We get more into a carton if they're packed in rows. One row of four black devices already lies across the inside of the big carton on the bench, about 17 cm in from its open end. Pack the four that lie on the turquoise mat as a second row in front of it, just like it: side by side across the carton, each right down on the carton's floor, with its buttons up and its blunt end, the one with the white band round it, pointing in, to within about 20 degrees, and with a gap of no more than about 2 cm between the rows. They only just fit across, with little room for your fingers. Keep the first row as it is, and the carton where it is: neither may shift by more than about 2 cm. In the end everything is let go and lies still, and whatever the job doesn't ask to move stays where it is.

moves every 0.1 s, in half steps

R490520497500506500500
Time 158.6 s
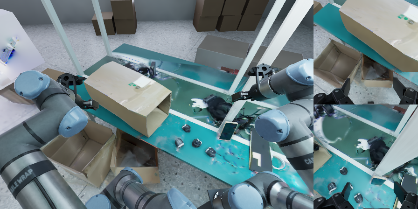C549 R606634371498588548600500506087 L423635358497589546600499508087

R481540496502512499500
R458584490503524501500
R439622487504536500500
R420660481506548500500
R408688477508556499500
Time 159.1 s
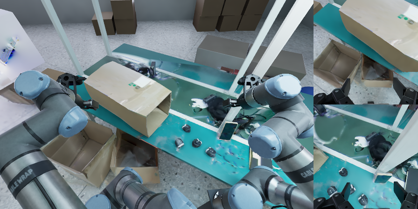C549 R599648370505587548600500491087 L423635358497589546600499508087

R400704474512562498494
R397714471514566497494
R393716468518568495494
R393718466517570494490
R393720462518570491493
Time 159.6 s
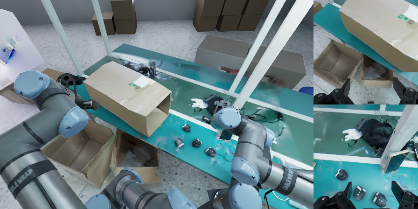C549 R583680365523585548591499458081 L423635358497589546600499508087

R394720459520572490495
R401708459519570488495
R407694459517566489500
R426658464515554490500
R442626471512544491500
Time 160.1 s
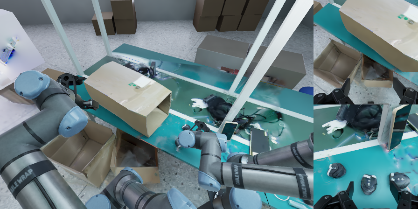C549 R569710360544579543571499429076 L423635358497589546600499508087

R462584480508528493500
R478552487505518496500
R486526492502508499500
R492512497
R495506498
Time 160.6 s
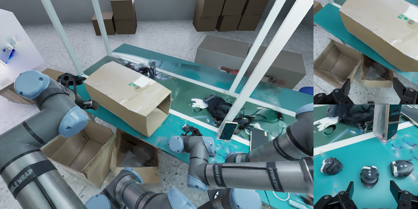C549 R565718358550577541564500423076 L423635358497589546600499508087

R496502500
hold
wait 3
R513518512500504500500
R526536524500506500500
R541556536499508498500
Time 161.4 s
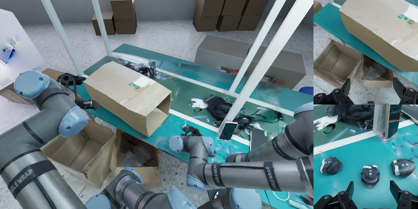C549 R566720359550577540563500422076 L423635358497589546600499508087

R553572544501508497500
R555572543
R554570539
R539546528500502500464
R525524516500500500464
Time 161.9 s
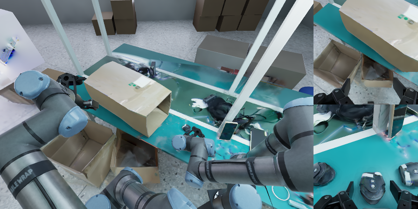C549 R572729365551577539561500420076 L423635358497589546600499508087

R515510507500500500464
R510502503
R507500502500500500478
R504500500500500500486
R504500500500500500486
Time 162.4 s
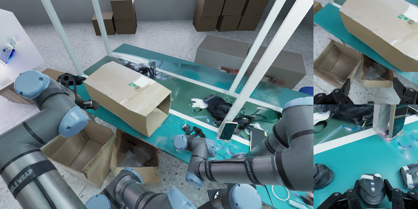C549 R574730365551577539561500420054 L423635358497589546600499508087

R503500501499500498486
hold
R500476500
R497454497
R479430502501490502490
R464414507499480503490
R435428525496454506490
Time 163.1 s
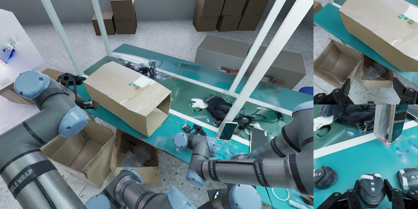C549 R572723365550577540563499423053 L423635358497589546600499508087

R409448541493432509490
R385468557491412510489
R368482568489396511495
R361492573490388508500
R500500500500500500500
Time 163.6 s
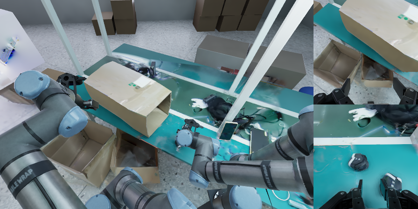C549 R556719374525581553590500457040 L423635358497589546600499508087

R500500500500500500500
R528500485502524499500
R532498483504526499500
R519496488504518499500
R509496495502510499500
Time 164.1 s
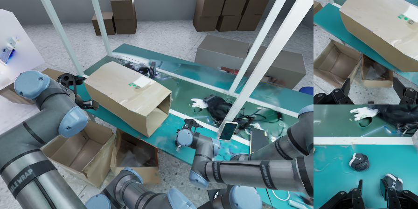C549 R557719373527581552589500454040 L423635358497589546600499508087

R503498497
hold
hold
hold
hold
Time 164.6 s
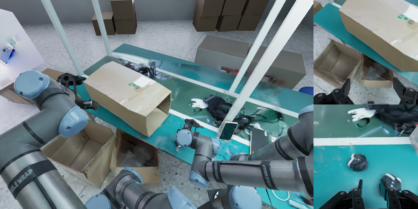C549 R558719373528581551588500452040 L423635358497589546600499508087

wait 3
R502500493500508500506
R505498485502516499506
R514494469505538496519
R520492456507556495519
R524488446508568493514
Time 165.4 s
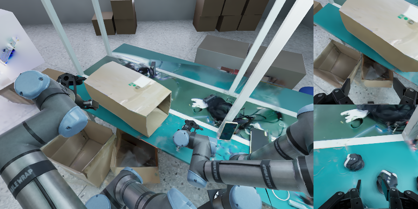C549 R558718370535580548581500441051 L423635358497589546600499508087

R526488441508576493513
R525488448508566493519
R521490455506556493517
R514492469504538494517
R510496481503524497517
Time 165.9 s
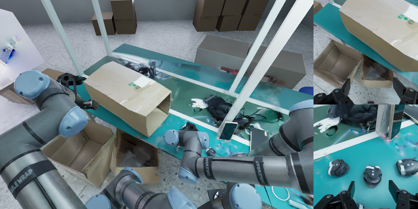C549 R562717363551577537559500419074 L423635358497589546600499508087

R505498490501512497500
R504498494502506499500
hold
hold
hold
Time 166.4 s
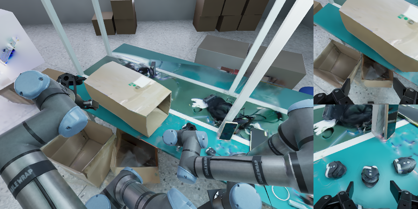C549 R562716362553577536555500417076 L423635358497589546600499508087

hold
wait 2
R509514507499502498500
R518528513499506498500
R532548522499508498500
R543562528499510498500
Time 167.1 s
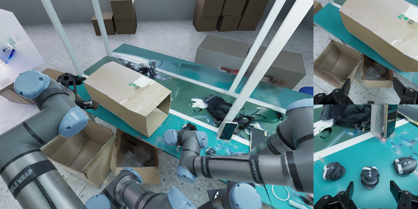C549 R563718362554577535554500416076 L423635358497589546600499508087

R548568531500510500500
R551570532500508500500
R545562528
R540556525
R528534517500502500464
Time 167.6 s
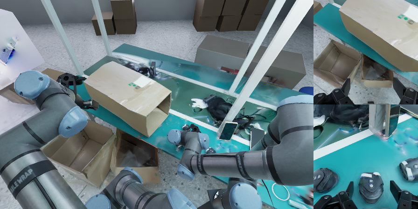C549 R571729367556577532550500414076 L423635358497589546600499508087

R517516511500500500464
R508506505500500500464
R503500503
R503500501499500498478
R501500502500500500486
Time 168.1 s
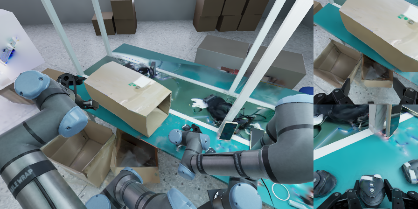C549 R572730368556577532550500414054 L423635358497589546600499508087

R501500502500500500486
R501500502500500500486
hold
R496476500
R493452498
R477430502500488500490
R464414507499478503490
R435430525496450506490
R410448539493426509490
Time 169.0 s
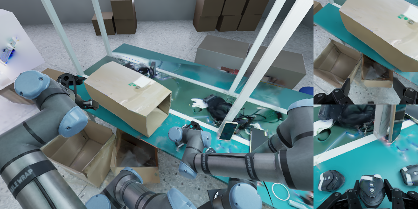C549 R568721369552577537558500419054 L423635358497589546600499508087

R388470554491402510490
R372484562489386511490
R365494567490376508490
R363498567491372505490
R367504566496370501490
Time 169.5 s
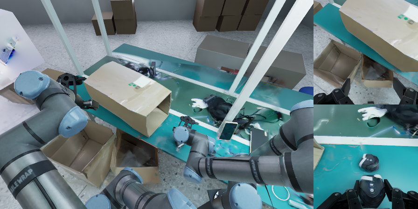C549 R549719378521582553593500464054 L423635358497589546600499508087

R371508565500370500490
R372512564504368500490
R372516564507366502490
R370520563510362505490
R368520563514360508490
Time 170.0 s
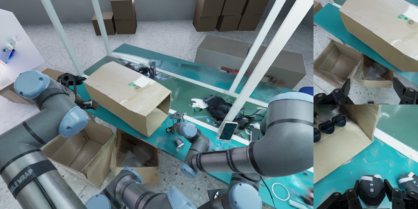C549 R530721388482583554595501530054 L423635358497589546600499508087

R375520561514366509490
R382520556515372511490
R406516545512396510490
R426514535510418509490
R453508522507446506490
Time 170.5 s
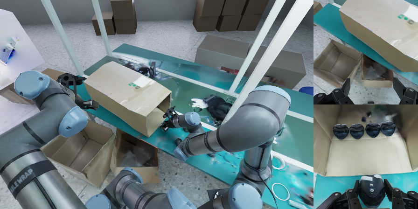C549 R514724396450578537561501579054 L423635358497589546600499508087

R471504513504468505490
R485502506501482504490
R493502503501492502490
R496500501
hold
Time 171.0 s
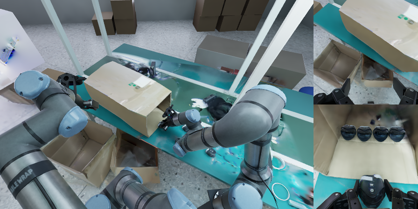C549 R511725397445577533552501585054 L423635358497589546600499508087

hold
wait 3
R481500496496498501490
R462500495494494502490
R424500493488488507490
R393500490482484509490
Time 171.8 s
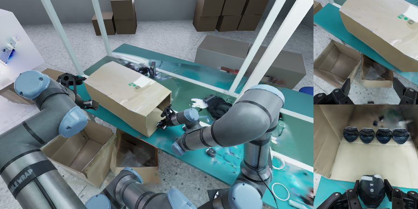C549 R507725397443577529550504587054 L423635358497589546600499508087

R373500493481482512490
R361500495480482510490
R367500506484486508490
R377500515490490506490
R391504523493494503490
